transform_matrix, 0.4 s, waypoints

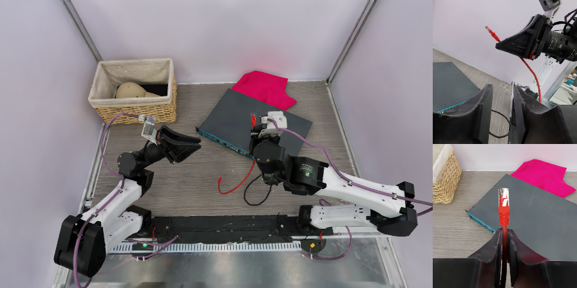R 223 -100 335, 98 12 -16, 10 -99 -8, 4. L 194 84 326, 28 -88 38, -89 -9 44, 25. Camera -174 6 951, 50 2 -87, -1 -100 -3
right matrix: 0.167 0.105 0.980 0.223 -0.059 -0.991 0.116 -0.100 0.984 -0.078 -0.159 0.335; gripper: 0.004
left matrix: 0.354 -0.892 0.280 0.194 0.462 -0.094 -0.882 0.084 0.813 0.442 0.380 0.326; gripper: 0.025

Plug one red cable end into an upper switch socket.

right matrix: 0.476 -0.219 0.852 0.183 -0.122 -0.976 -0.183 -0.156 0.871 -0.017 -0.491 0.185; gripper: 0.000
left matrix: 0.329 -0.909 0.256 0.205 0.418 -0.104 -0.903 0.089 0.847 0.404 0.346 0.309; gripper: 0.026
